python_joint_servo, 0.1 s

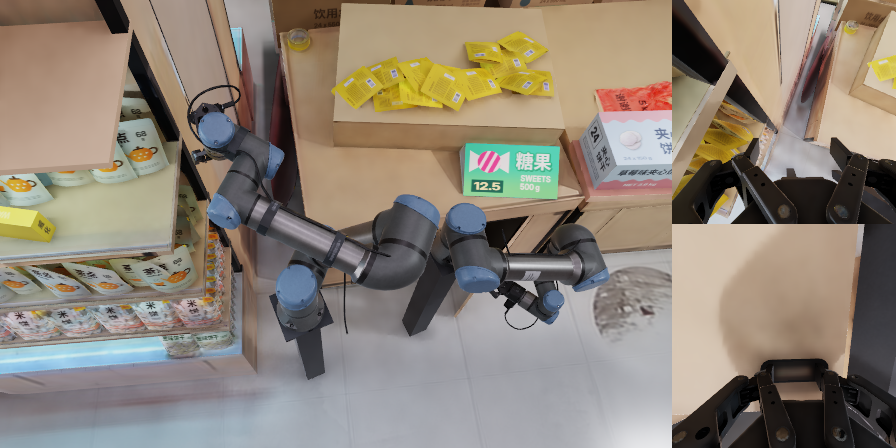R joints -196 -198 -67 -94 136 1, -18 -542 468, 88 48 -3, -48 88 0, 50. L joints -44 -53 -111 -85 71 40, 366 341 1340, 47 1 -88, 4 -100 0, 87. Camera -491 361 2463, 42 -18 -89, -39 -92 0
right.servo_j([-3.419, -3.451, -1.164, -1.632, 2.369, 0.010])
right.gripper.move(0.050)
left.servo_j([-0.769, -0.924, -1.936, -1.489, 1.243, 0.690])
left.gripper.move(0.087)

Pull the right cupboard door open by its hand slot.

right.servo_j([-3.429, -3.455, -1.106, -1.683, 2.316, 0.012])
right.gripper.move(0.056)
